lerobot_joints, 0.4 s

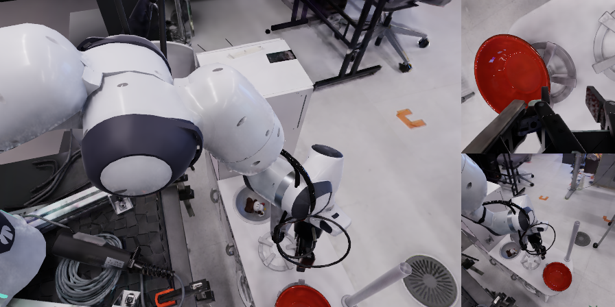R joints 3 74 -4 -77 -31 137 45, 622 -62 143, -15 -40 -91, 28 86 -42, 43. Camera 390 -259 973, 12 57 -81, 98 -20 0
{"j1.pos": 3.4, "j2.pos": 74.4, "j3.pos": -3.5, "j4.pos": -76.5, "j5.pos": -30.5, "j6.pos": 137.3, "j7.pos": 45.1, "grip.pos": 49}

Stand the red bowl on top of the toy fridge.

{"j1.pos": 5.1, "j2.pos": 73.9, "j3.pos": -6.7, "j4.pos": -79.5, "j5.pos": -33.5, "j6.pos": 141.8, "j7.pos": 42.9, "grip.pos": 50}
